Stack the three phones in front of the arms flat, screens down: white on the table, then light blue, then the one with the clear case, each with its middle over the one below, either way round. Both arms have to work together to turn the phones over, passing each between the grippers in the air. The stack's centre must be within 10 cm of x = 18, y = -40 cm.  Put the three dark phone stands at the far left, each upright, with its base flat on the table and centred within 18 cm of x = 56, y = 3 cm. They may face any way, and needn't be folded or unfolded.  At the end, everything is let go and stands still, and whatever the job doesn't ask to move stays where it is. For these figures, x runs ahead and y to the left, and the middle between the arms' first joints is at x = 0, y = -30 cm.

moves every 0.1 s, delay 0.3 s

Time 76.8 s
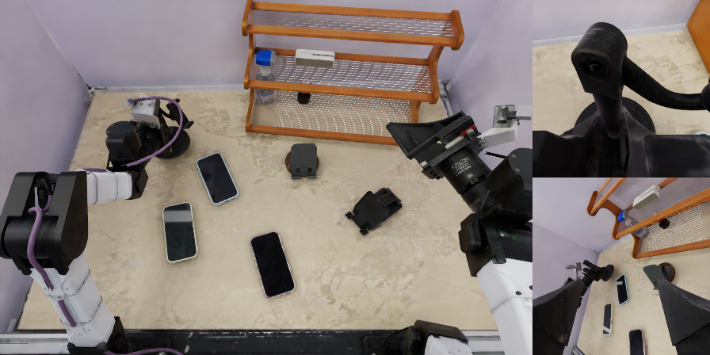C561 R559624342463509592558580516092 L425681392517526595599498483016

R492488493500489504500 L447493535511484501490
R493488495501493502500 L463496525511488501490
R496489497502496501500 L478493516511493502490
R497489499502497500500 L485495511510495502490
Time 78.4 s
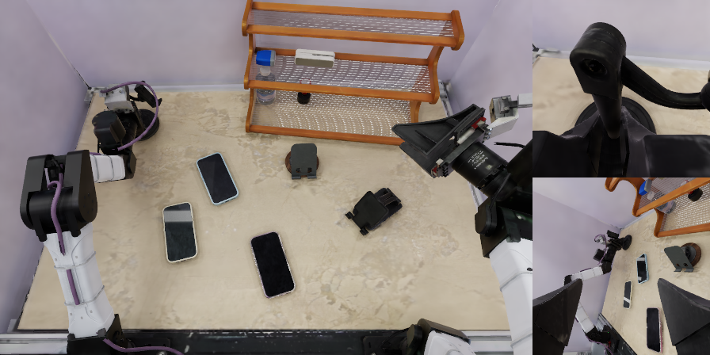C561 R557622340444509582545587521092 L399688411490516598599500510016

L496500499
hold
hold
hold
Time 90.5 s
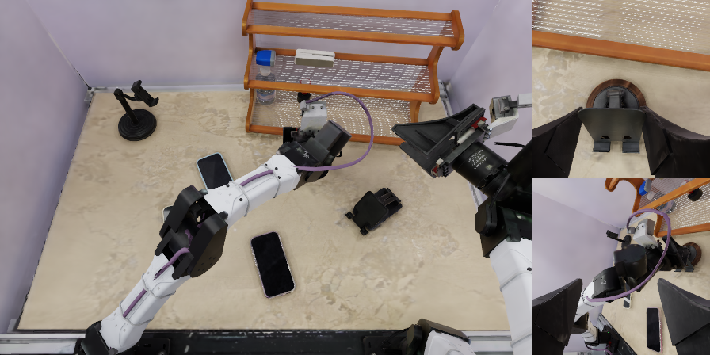C561 R557622340444509582545587521092 L520687373498559581600501502067

L500493500
L500488500
L494475500
L486464500
L463456500501498499490
L442449502502497498490
L425451505504496498490
L424453512507496496490
L425463513508497495490
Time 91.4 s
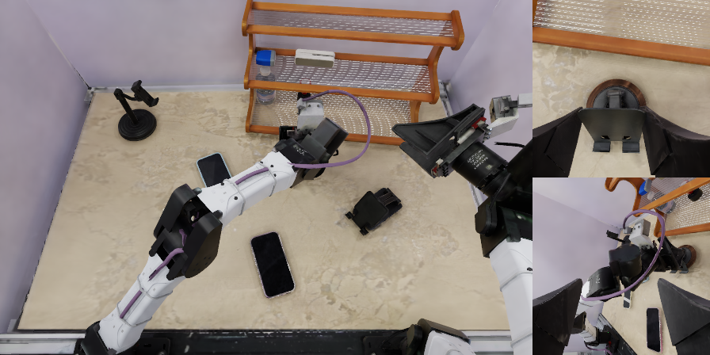C561 R557622340444509582545587521092 L514684371496562578600504502067

L426474510507498496490
L429481509506499496490
L431481509506500497490
L430480511507500496490
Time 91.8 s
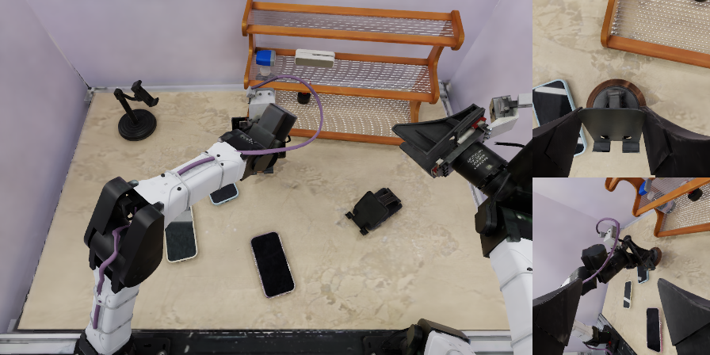C561 R557622340444509582545587521092 L486675370490563577599504509067

L428480510507500497490
L428482510508501497490
L429484510507501498490
L429487510507502498490
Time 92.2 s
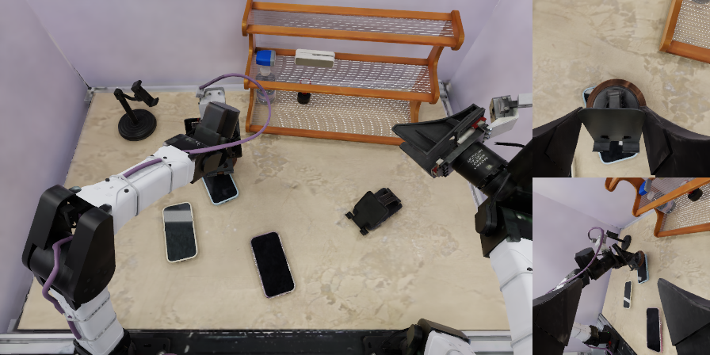C561 R557622340444509582545587521092 L460674370487564576599504514067

L428489511507502499490
L428491510507503499490
L430492510507503500490
L430494510507504500490
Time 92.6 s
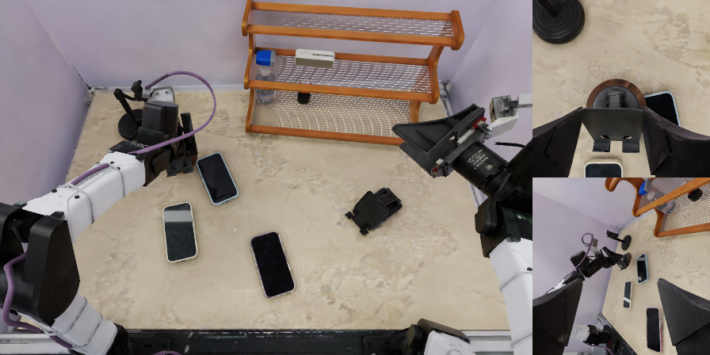C561 R557622340444509582545587521092 L434673369483564575598502520067

L429496511508504500490
L437503511508504500490
L446511512507504501490
L470522513506506501490
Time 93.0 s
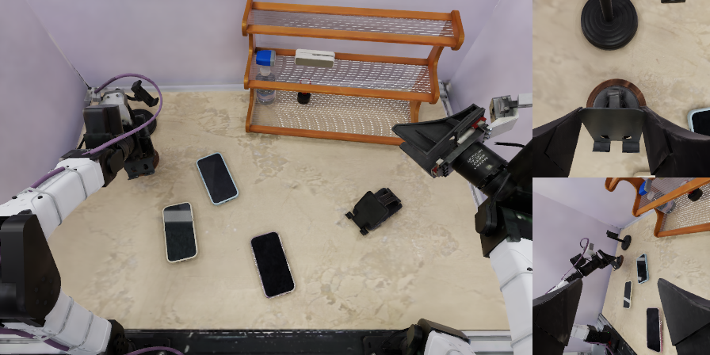C561 R557622340444509582545587521092 L407675368480564574597501525067

L486533514504507501490
L499532512504507501490
L503525512505506501490
L503511514506505501490
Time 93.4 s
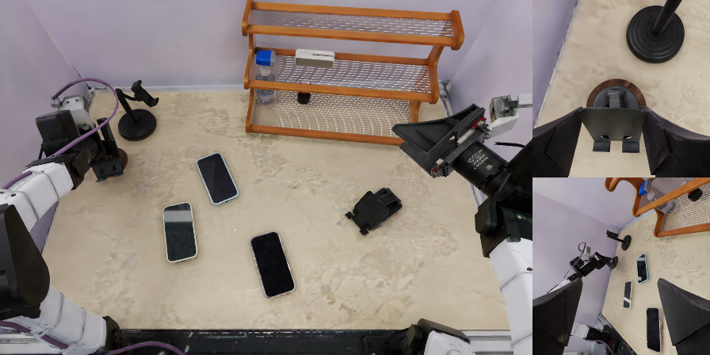C561 R557622340444509582545587521092 L388678368477562575596500529067

L502503515507504501490
L502501514506504501490
L502502512505504501490
L502503510504503501490
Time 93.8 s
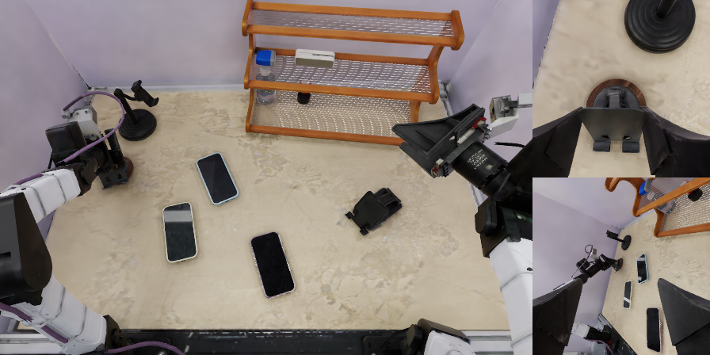C561 R557622340444509582545587521092 L389686368480563575597500526068

L502504509504503501490
L502504509503503501490
L502504508503503501490
L502504507503503501490
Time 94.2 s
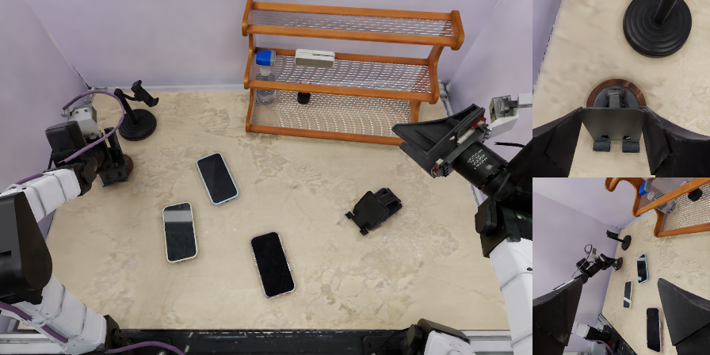C561 R557622340444509582545587521092 L389685369480562576597500525068

L501500506503502501490
L501499503
hold
hold
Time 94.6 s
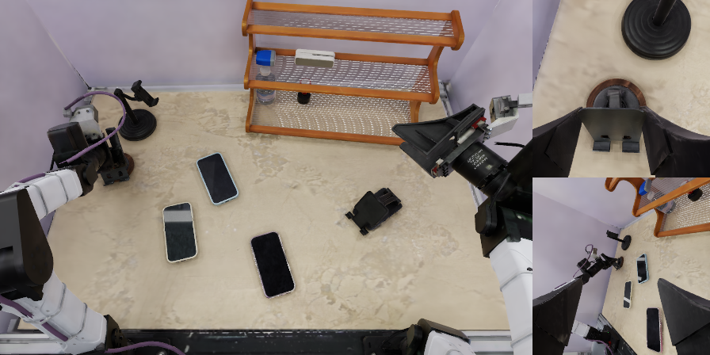C561 R557622340444509582545587521092 L389687371481560578597500524068

hold
hold
R494506497499498501500 L500500500500500500526
R489511493497496503500 L500500500500500500526
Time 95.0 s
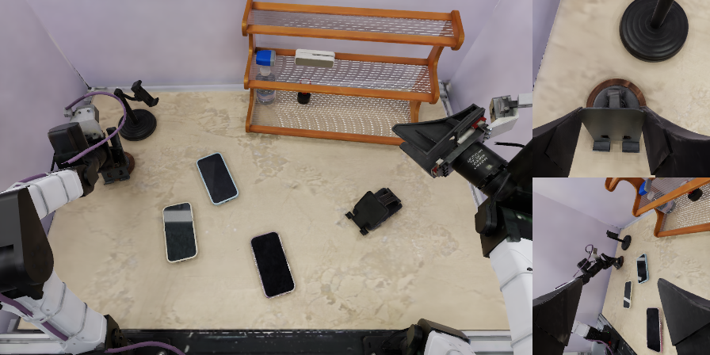C561 R557622340444509582545587521092 L389687371482559579597500523068

R472527482494490506500 L500500500500500500524
R458543472490485510500 L500503497
R443551464488479513500 L502500491497500499500
R439546462489478514500 L503496486497500499500
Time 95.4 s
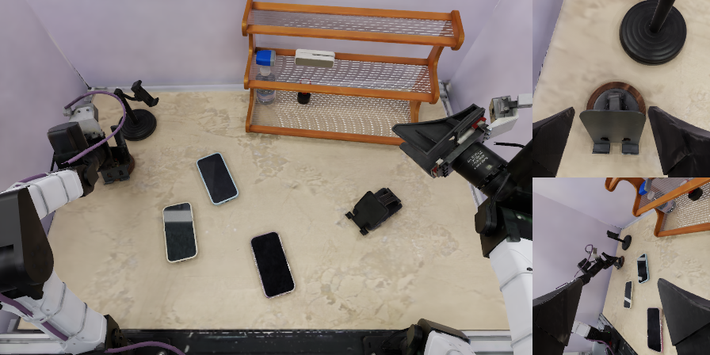C561 R557623340443510582544588520092 L389686372481557580597500523091

R435540463490478515500 L507486475497500499500
R432538464491478515500 L510475465497500499500
R431533469490478516500 L519463455494500498500
R433528475490481515500 L526459448491500497500
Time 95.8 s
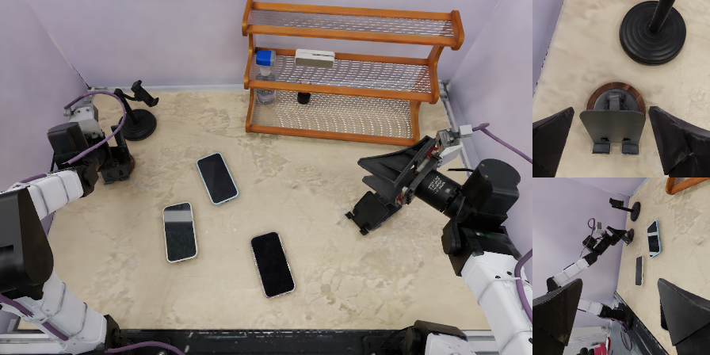C561 R541640330428513568529595512092 L389686371482557580597500522092

R439512484492484515500 L542470440483500496500
R444501490495486515500 L559487433476500494500
R463492496498491513500 L567506432471498493500
R478486500501495511500 L566514433470496493500
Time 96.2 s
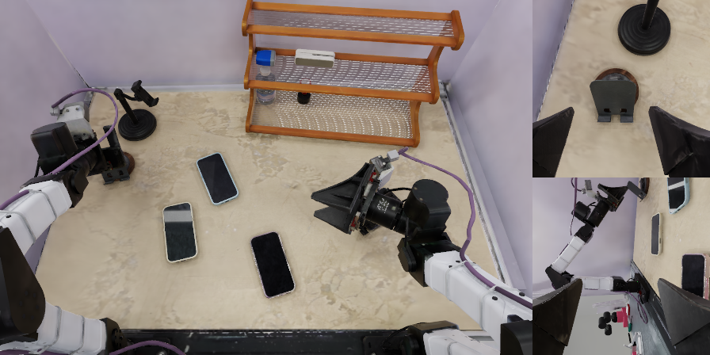C561 R518654320411512545514599500092 L393671361482557581598500521092

R491480503505499508500 L563518437471493495500
R495481503506500506500 L563519439473492496500
R496488501505500503500 L557530445474491497500
R497493500503500502500 L549540450474491497500
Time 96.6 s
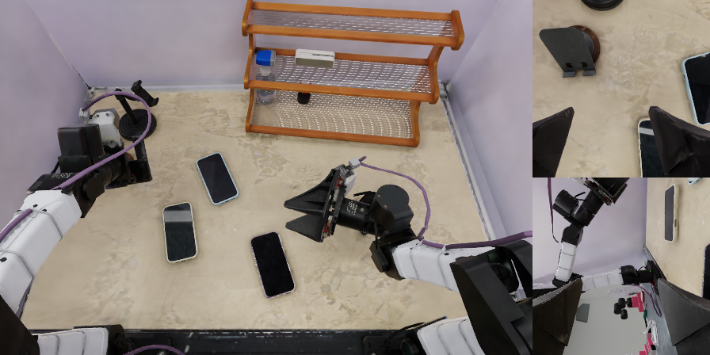C561 R506657317406507534504600492092 L416669346492572568599498514092

R497496500 L529549463475490499500
R497496499 L515552472477490500500
R497497500 L502539482482491500500
R498498500 L499527486487494500500
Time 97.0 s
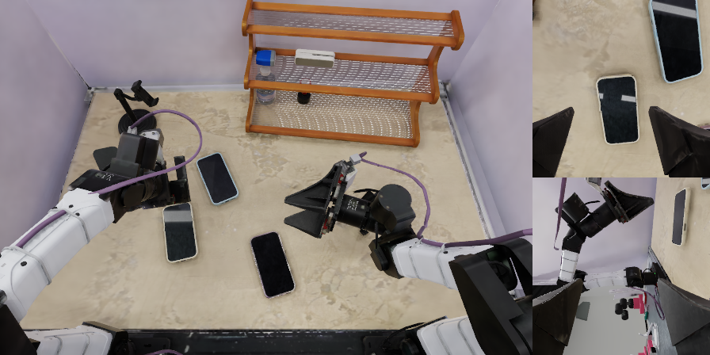C561 R506654318406503534501600495092 L438677333497586551599496513092

L499514488491496500500
L498508490494497500500
L497505491495497501500
L497505491495497501500
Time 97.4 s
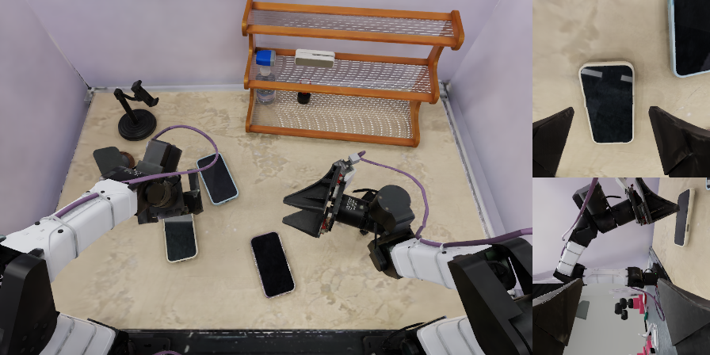C561 R505654318406501534500600497092 L441688329495593537598498518092

L497505491495497501500
L497505491495497501500
L497504491495497501500
L497503492496498502500
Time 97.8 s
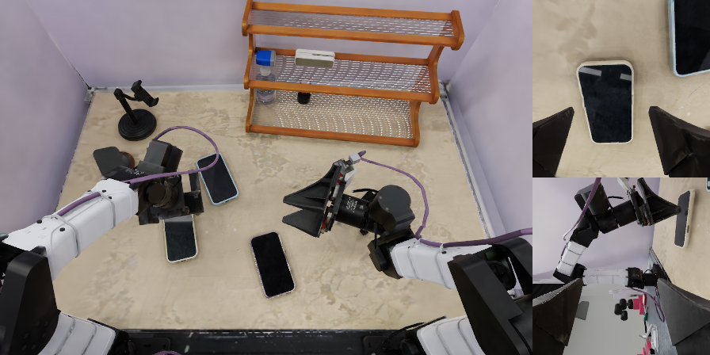C561 R505653318406501535500600497092 L441689329496593536598497518092

L497502494497499501500
L498500497
hold
hold
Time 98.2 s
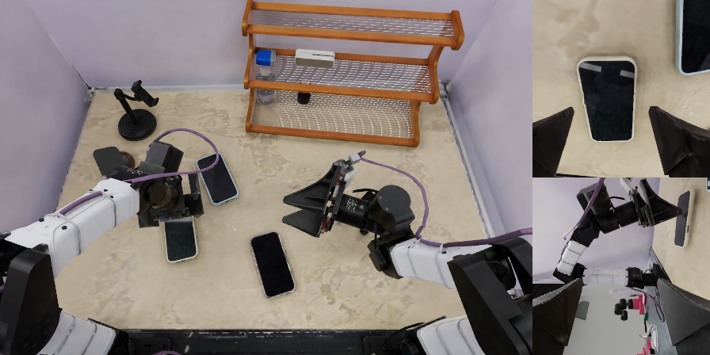C561 R505653318406501535500600497092 L441690327495594533598498521092

hold
L500499502
L500499502
L500499502
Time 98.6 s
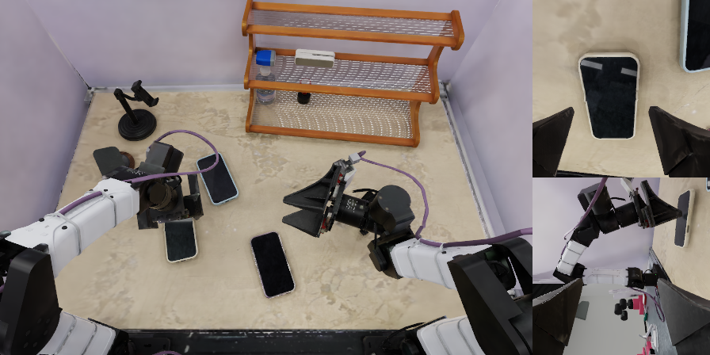C561 R505653318406501535500600497092 L440690326494595532598499521092

L500499502
L500499502
L500499502
hold
L500499502
L500499502
L500499502
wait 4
L498502501
L497505501
L496510501500499500500
L494515500
L495520498
L495523495
L497524494
L497523495
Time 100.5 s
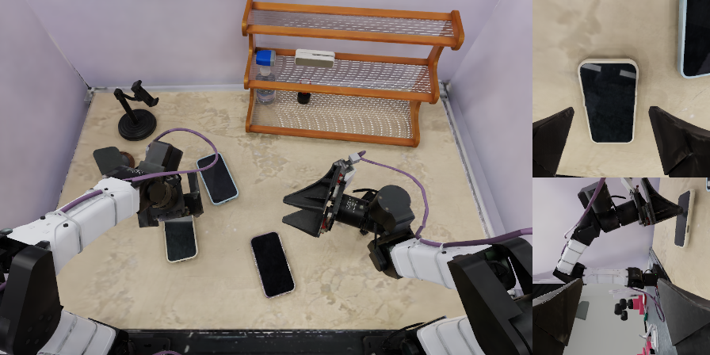C561 R505653318406501535500600497092 L440691328494594533598498522092

L497519496
L497516496
L497511496
L497509495
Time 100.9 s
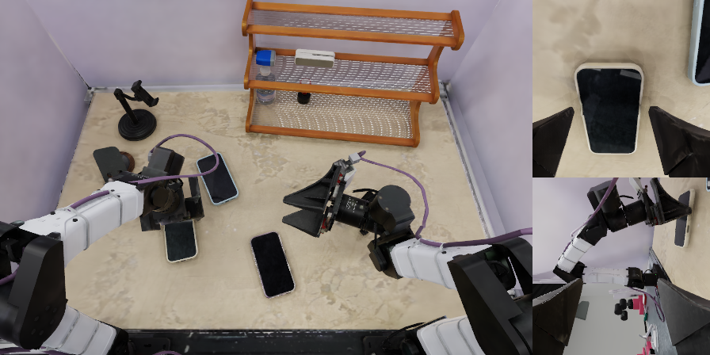C561 R505653318406501535500600497092 L440696328494594533597498522092

L497508494
L496508493
L496508492
L496508492
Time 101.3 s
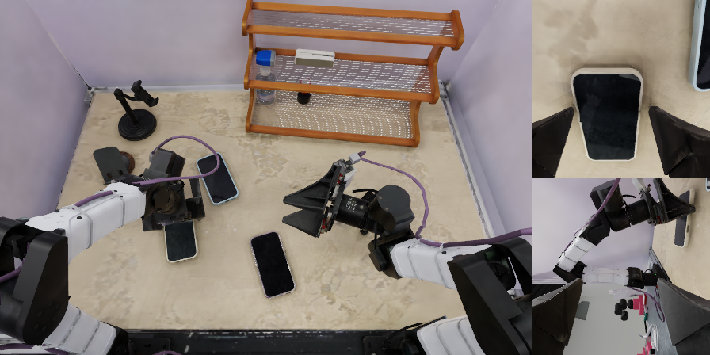C561 R505654318406501535500600497092 L440698329494594534597498522092

L496507493
L498503496
L499503497
L499502497
